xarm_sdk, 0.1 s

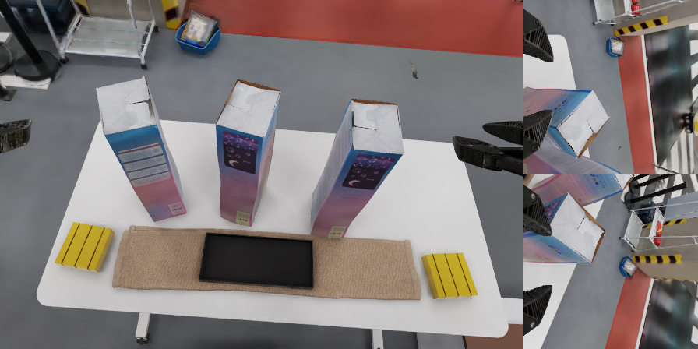R 491 -354 501, 74 32 -59, 40 -92 0, 59. L 495 351 502, 78 -27 -57, -32 -95 1, 59. Camera 156 2 937, 50 -5 -86, -1 -100 5
right.set_servo_cartesian([490.6, -353.7, 501.2, -179.9, -53.9, 23.5])
right.set_gripper_position(527)
left.set_servo_cartesian([495.5, 351.2, 501.7, 179.4, -55.2, -18.2])
left.set_gripper_position(527)

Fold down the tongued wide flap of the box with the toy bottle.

finish()
